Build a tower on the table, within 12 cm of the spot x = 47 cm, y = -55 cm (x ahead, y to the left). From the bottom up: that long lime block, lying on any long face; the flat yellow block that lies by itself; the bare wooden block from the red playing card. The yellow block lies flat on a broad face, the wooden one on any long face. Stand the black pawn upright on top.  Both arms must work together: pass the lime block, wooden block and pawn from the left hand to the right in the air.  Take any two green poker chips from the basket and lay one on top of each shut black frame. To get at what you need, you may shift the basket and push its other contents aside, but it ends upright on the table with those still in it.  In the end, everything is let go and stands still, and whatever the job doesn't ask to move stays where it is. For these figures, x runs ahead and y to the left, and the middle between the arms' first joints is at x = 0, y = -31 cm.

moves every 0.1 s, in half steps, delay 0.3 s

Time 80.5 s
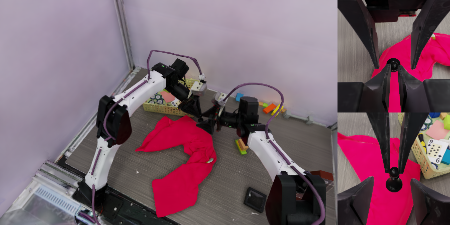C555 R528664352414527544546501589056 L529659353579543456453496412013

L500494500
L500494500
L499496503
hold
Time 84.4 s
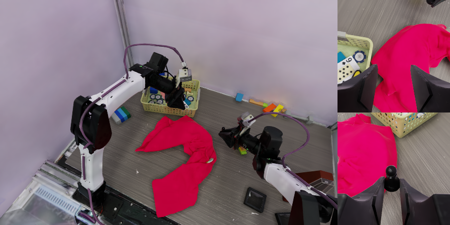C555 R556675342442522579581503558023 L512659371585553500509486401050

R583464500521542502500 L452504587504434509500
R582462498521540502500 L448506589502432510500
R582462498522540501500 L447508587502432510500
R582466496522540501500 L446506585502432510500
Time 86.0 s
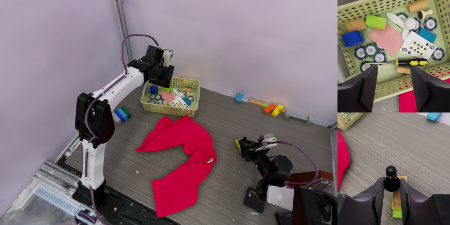C555 R577683337477511597597502523023 L490664407530571564593494464050

R517498503502506499500 L450576535488462512500
R517500503 L461578526488472512500
R512498503 L470570520491482509500
R506498504 L477552521496486506500
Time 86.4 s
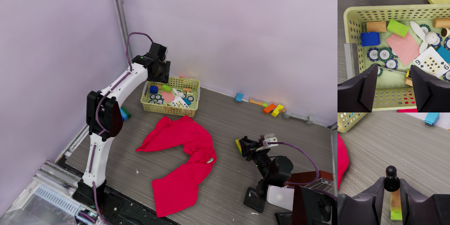C555 R578683338478509597598501522023 L484671413511576564599497486050

R502496504 L479540521498488505500
R499496503 L479538522500490504500
R499496503 L480544520498490505500
R499496503 L481546522498490505500
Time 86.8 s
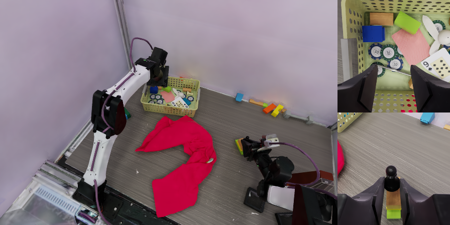C555 R580683338480509598598501520023 L483677413508579561599498489050

R499496503 L483544521498492505500
R499496503 L483540521500492504500
R499496503 L483536521500492504500
R499496503 L483532521502492504500
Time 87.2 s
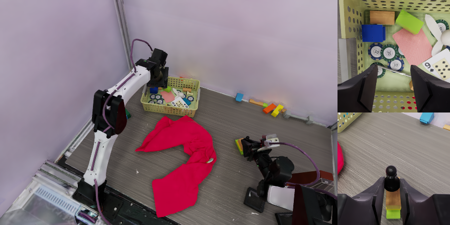C555 R580683338480509598598501520023 L483680413507580560600499490050

R499496503 L485530520502492504500
R499496503 L485528520502494504500
R499496503 L485528520502494504500
L485528520502494504500
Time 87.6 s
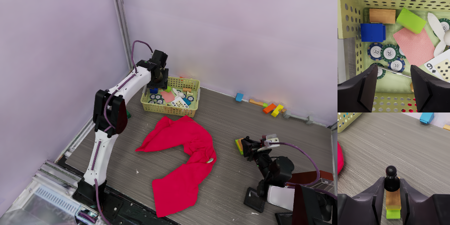C555 R580683338480509598598501520023 L483682413507581559600499491050

L485528520502494504500
L486524517502494504500
L489512516503494503500
L494498511505496502500
L499490507
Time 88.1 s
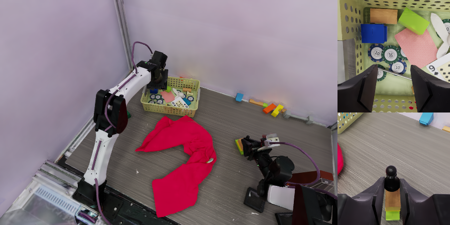C555 R580682338480509598598501520023 L481686415505582558600500492050

L502492504
L502494499
L501496497
L502496495
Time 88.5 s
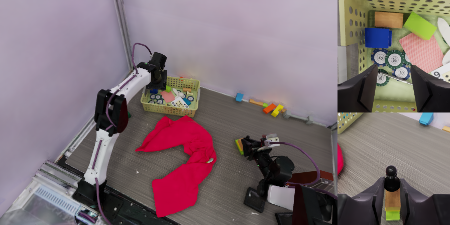C555 R580682338480509598598501520023 L480686416503580560600501494050

L502496495
L502496495
L502496495
L502496495
L502496495
L503496497
L501494497
L501494497
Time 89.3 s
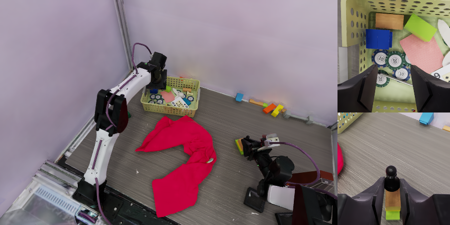C555 R580683338480509598598501520023 L480686416503580560600501494050

L499494498
L501494497
L502492499
L502490499
L500490500
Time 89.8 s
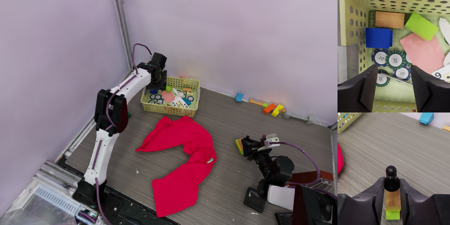C555 R580683338480509598598501520023 L480687416503581559600501494050

R500500500 L500496500
R500502500 L499502498
R500506500 L500520496
R500510500503500501500 L502534495
R502514499 L504544498
R502518499 L503544503
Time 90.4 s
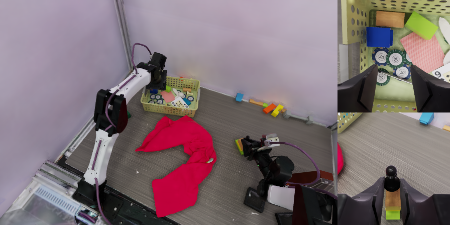C555 R580683338480509598598501520023 L479687415502581559600501494050

R502518499 L504526509505500498500
R502516499504500500500 L507518515507500497500
R502516499 L509512516507500497500
R502514499 L508512514507500497500
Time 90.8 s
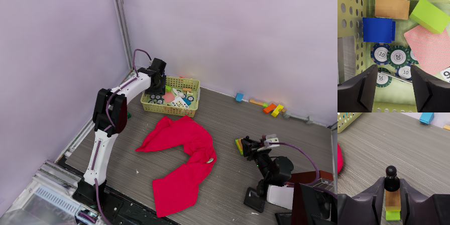C555 R580684338480509598598501520023 L479695413502582557600502494050

R501514497 L504518509
R501510497 L504522509
R501510497 L504520509
R500512496 L505520511
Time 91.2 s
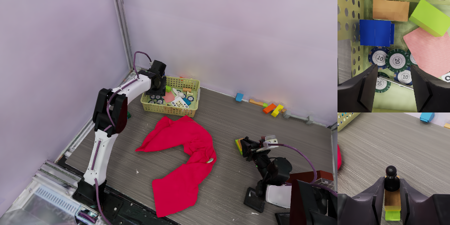C555 R580685339480508598598501519023 L479696414503581559600501494050

R502512495 L505524511
R502510495 L501526508
R500512496 L503528507
R500510496 L502528504
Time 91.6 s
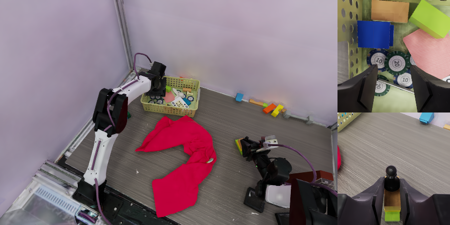C555 R580685339481506598598501519023 L479697415503580560600501494050

R502506495 L502528504
R502504495 L501528502
R500504496 L501528502
R498506496 L501528502
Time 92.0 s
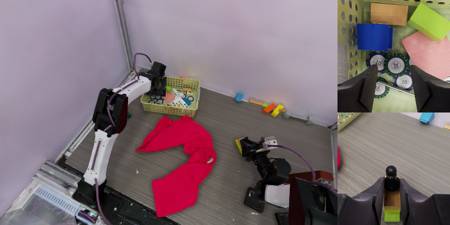C555 R580686339480506598598500520023 L480697415504579561600500494050

R498504496 L501526502
L498528501
L499526498
L499522498
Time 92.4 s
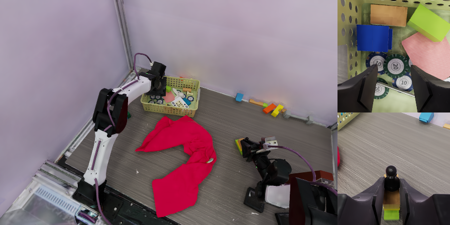C555 R581687338481506598598501519023 L480697416504579561600500494050

L499512498
hold
hold
hold
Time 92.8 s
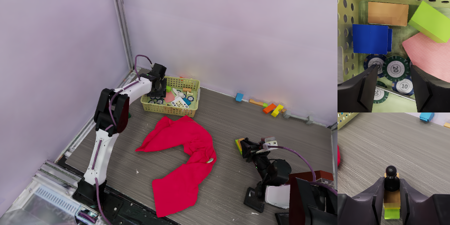C555 R580687338480507598598501520023 L480700416503580560600500494050

L499504498
L499504498
L501506497
L501508497
L499508498
L501508497
L498508496
L498508496
L498508496
L498508495
L498508495
L498508495
L499508492
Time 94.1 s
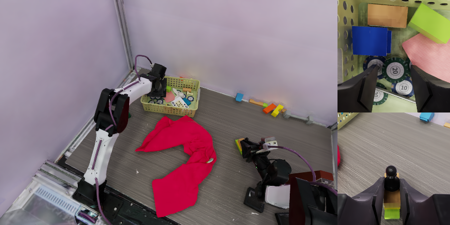C555 R580687338480507598598501520023 L480700416504579561600500494050

L499508492
R500500500502500499525 L497506493496500502481
R500500500502500499525 L499506492496500502481
R498500501500500500520 L499508492495500502485
L496508491495502502494
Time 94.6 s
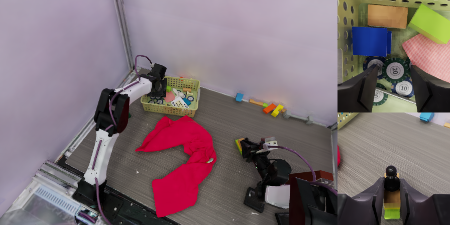C555 R580687338480507598598501520027 L480700416503579562600500494047

L496508491495500502494
L496508491495500502494
L496508491495500502504
R501496497 L497502493
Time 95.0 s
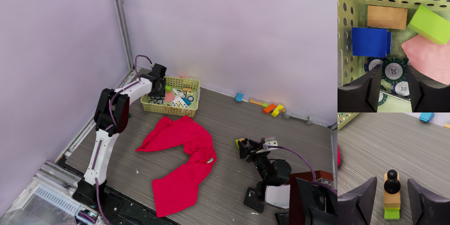C555 R580687338480506598598501520047 L480700416504579562600500494038

R502494495 L498498495
R503484483 L498490495
R505470476 L498484496
R508448470 L501464497500502500500
R510424469 L502444499
R508412474 L503404503508502499500
R505414478 L505364506514502498500
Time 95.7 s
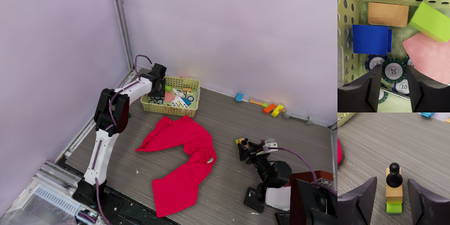C555 R581684335481507598598501519047 L480700415502581559600501495038

R500436485497498503500 L510336517524502494500
R500468489494498505500 L517340528529502491500
R500492496494500505500 L518354531530502489500
R502492499494500505500 L517342532533502490500
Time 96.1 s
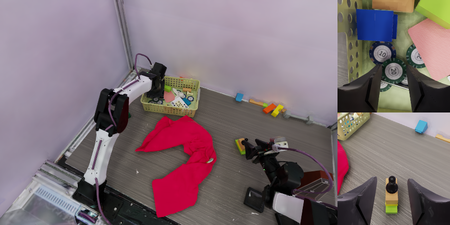C555 R581671332481503598598499519047 L478697411499584554600504495038

R504484500 L517356532532502488500
R505480502 L517362534534502487500
R503466503 L517352532534502489500
R504464505503500501522 L516360530533502490500
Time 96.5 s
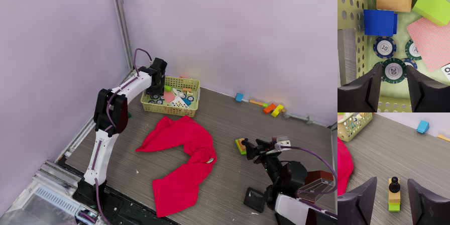C555 R581672331480507598598502520047 L478691411499584554600505495038

R497462503504502509522 L523344522532500483500
R498462505504502509516 L524354524532502483500
R491464504506502517500 L525344513529500481500
R491466504506500513500 L525354517530500480500
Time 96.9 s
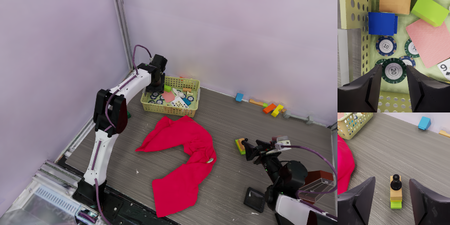C555 R580672330480508598598504520068 L479686411499583555600505495038

R481464502505500522500 L539358498522498470500
R474460501505502531500 L551370477515498460500
R464456498506502539500 L565378455504496450500
R461456496506502543500 L577378441499496444500
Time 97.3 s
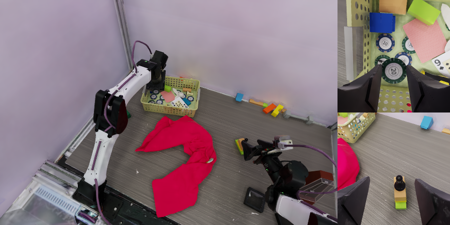C555 R579671330480507598597514519069 L480681409500584555600503495038

R472462495505504535500 L565388455502496451500
R476462495505506535500 L566402446494494452500
R474460496505506535500 L569412443489494450500
R479464496507506530500 L559418451491494456500
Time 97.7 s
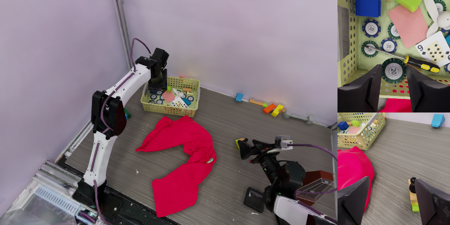C555 R574669330478504597593532519069 L487675401511587548599487500038

R477464497506506532500 L564410447490494454500
R477464497506506537500 L567404439488492453500
R479464498505506531500 L559404450492494458500
R477462497506506532500 L564406443487492457500
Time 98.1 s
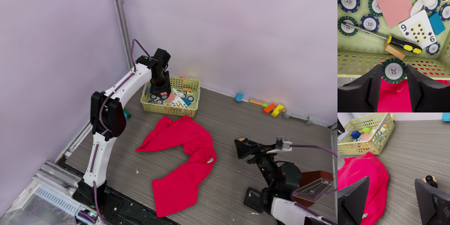C555 R570667329479502598588545518069 L492675394518591538597478506038

R474460496507506534500 L568408437483490457500
R480462496507506530500 L559412450489490461500
R476462495506506532500 L564410443485490461500
R477460497507506536500 L566406437481488458500
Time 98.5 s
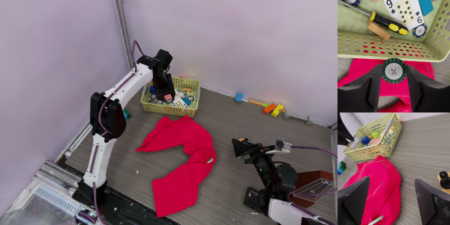C555 R566666328479500598579559517069 L498674385526593527594469516038

R481462497507506530500 L556408449485490463500
R479462496507506534500 L560408443481488462500
R479462496506508537500 L563408435477488462500
R483464497507508530500 L554410449484490465500
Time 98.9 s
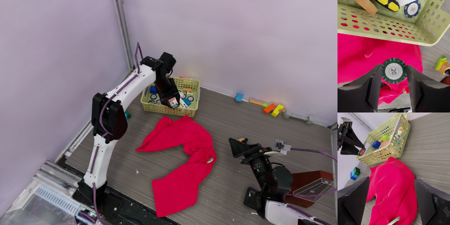C555 R561664328480498598569571516069 L504672376533593514589464528038

R479462496507506534500 L561410440480488465500
R480458496507508536500 L565410434474486466500
R485462496507508530500 L553414448482488469500
R480462494507506534500 L555412438475488469500
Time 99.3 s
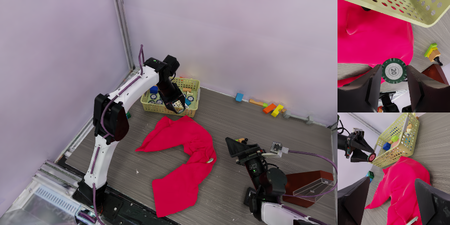C555 R557663327481497598558581514069 L510671368538592503585464539038

R480460494508508538500 L559414432471486469500
R473458494507508545500 L564414423463484471500
R468458492506508548500 L570416412456482471500
R473458494506508548500 L572412411455482474500
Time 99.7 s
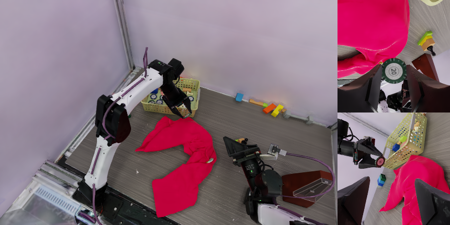C555 R554661326483495598544589512069 L516669359542590491580467551038

R478462495505510546500 L564418419454482477500
R488464497506510539500 L551418438466486478500
R492466497506510532500 L545424449470486478500
R497472497506508528500 L540430458474488481500
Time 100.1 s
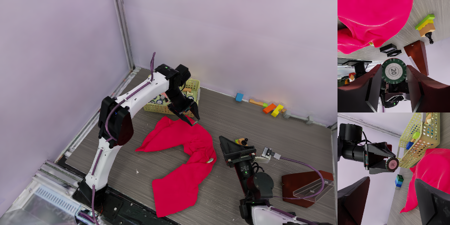C555 R546659325486492599522597511069 L525666346547584474573480565038

R497476497504508524500 L537432459477490482500
R495478498505506522500 L536432462480492480500
R495480498504506518500 L532434468485494481500
R497484499503506516500 L528438474487496480500
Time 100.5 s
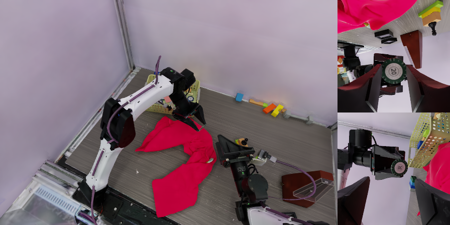C555 R544657325488490599510599511069 L529664341548581467569488571038

R499486498501506513500 L525438478489496481500
R499488498503506512500 L525440478489496481500
R497488499503506512500 L524442476489496481500
R499488498504504509500 L522444477491498480500
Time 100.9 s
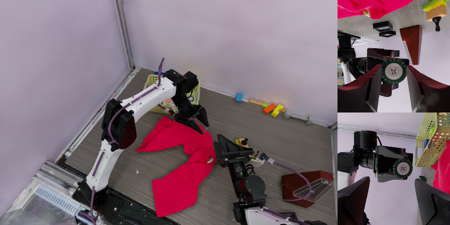C555 R543655325490489599503599511069 L531663337549578462567494574038

R499490498502504505500 L520442482495500480500
R504492498502504504500 L519438489499500478500
R504494500 L519436494503500477500
R502494499 L517436494503500477500
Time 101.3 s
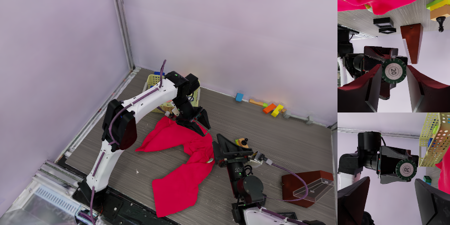C555 R542654325491488599498599512069 L532664335549577458565500576038

R502494499 L517438494503500477500
R502494499 L517438494503502477500
R502494499 L515440495505502478500
R502496499 L512446497505502482500
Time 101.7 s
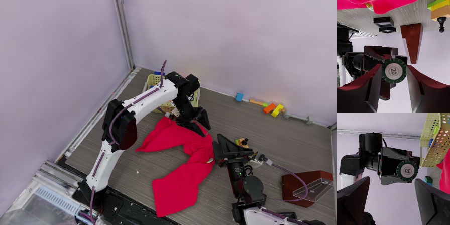C555 R542654325492488599498599512069 L533663334550576457565501576038

R500496500 L508456499507500486500
R499496498 L505472502505500491500
R499494498 L503490503
R499496498 L502504504
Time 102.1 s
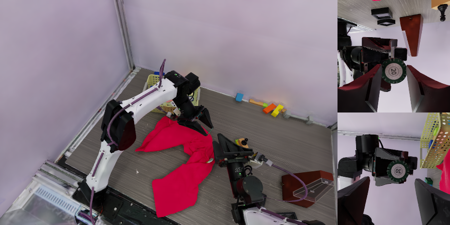C555 R543654325493488599498599512069 L534657333555572458565495576038

L502510504
L500512504
L499512503
L499514503
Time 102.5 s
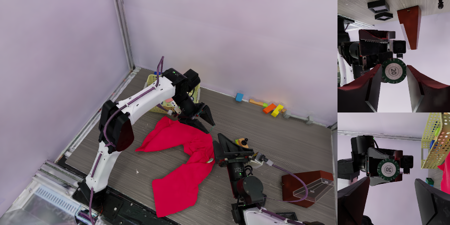C555 R543653324493487599497599512069 L535654333557571459565492576038

L499514503
L499514503
L499514503
L499514503
L499512503
L499510503
L498506501
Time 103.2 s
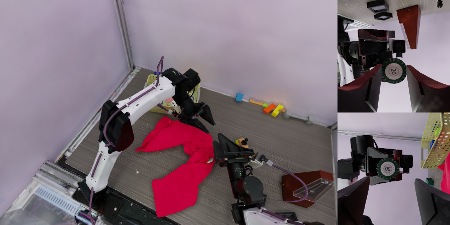C555 R543653324493487599497599512069 L535655334557571459565492576038

hold
hold
R497500503
R497498508
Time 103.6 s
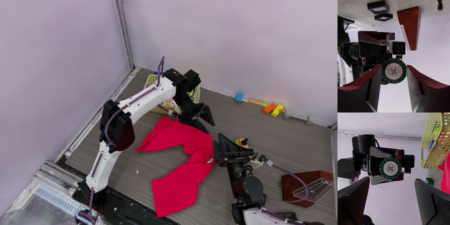C555 R543653324493487599497599512069 L535656334556572459565493576038

R493496514
R490492522
R489490525501500502500
R493490527
R497498523
R500502520
R501500517
R499498518
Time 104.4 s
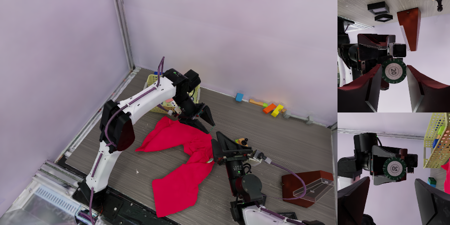C555 R541652326492486599497599514069 L535656334556572459565493576038

R498498521
R496498526 L500496500
R495498528 L500496500
R494500531
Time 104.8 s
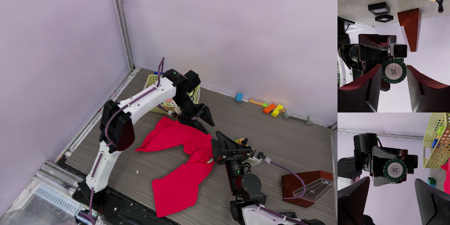C555 R541652326492486599497599514069 L535656334556572459565494576038

R496500526 L500496500
R496500526 L502496499
R497500528
R495500528
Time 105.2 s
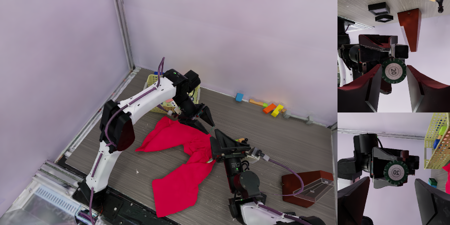C555 R540652328492486599497599514069 L535656334556572459565494576038

R495500528
R497502523
R498502521
R501502517
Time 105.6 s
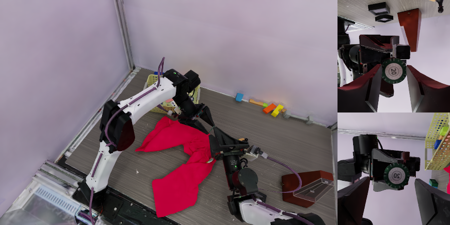C555 R539651330492486599497599514069 L535656334556572459565494576038

R501502517
R501502517
R500502515
R501502513
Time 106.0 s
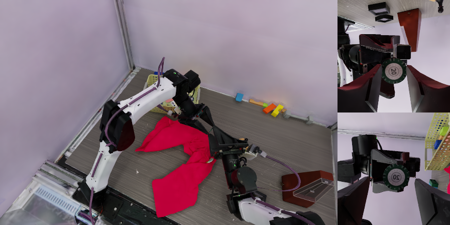C555 R538651331492486599497599514069 L535656334556572459565494576038

R501502506
hold
hold
hold
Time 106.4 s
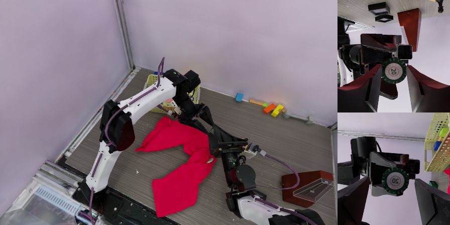C555 R539651333493487599497599513069 L535656334556572459565494576038

hold
hold
R500498500500500500462
R500498500500500500462
R500498500500500500472
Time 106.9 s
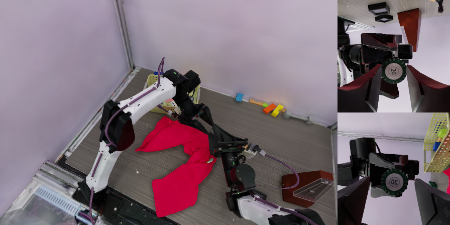C555 R539652333493487599497599513069 L535656334556572459565494576038

R499492498503498501493
R499492498503498501493
R500492500503498501493
R499494498 L500500500500500500515
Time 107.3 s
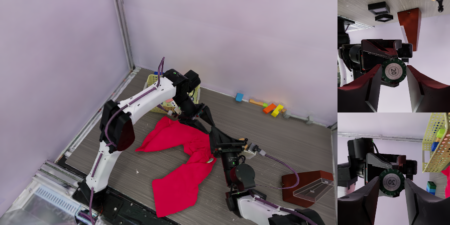C555 R539652333493488599497599512038 L535656334556572459565493576038

R499494498 L498500501500500500515
R500494500 L500500500500500500513
R500494500 L500500500
R499494498
R499496498
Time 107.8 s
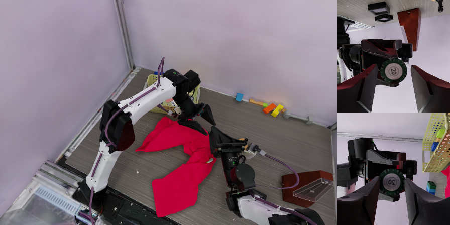C555 R539652333493488599497599512038 L535656334556572459565493576052

hold
R503500492 L494496505
R505502487 L489494509
R519508469497502493490 L475490522504502498500
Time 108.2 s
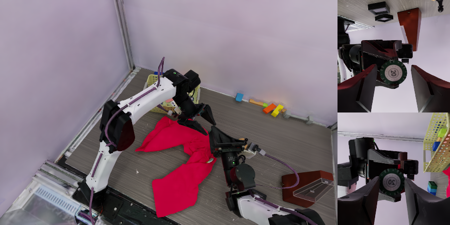C555 R538652333493487599497599513038 L535656334556572459565493576052

R532516455492504486490 L466490531505504498500
R549524439484508474490 L453496547515510493500
R560526434479510463504 L446504561522514490500
R561538435474510457500 L448520565530520489500
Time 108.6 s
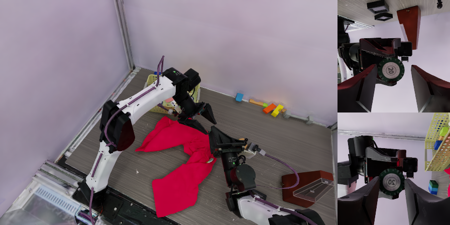C555 R539652331492488599497599512038 L534653334557572460566490575052

R558556439465510452490 L452534565536526488500
R552574446461508452490 L458546563541528488505
R549586447455506454504 L461550564543530489505
R547592448454506457500 L460548568545530488500
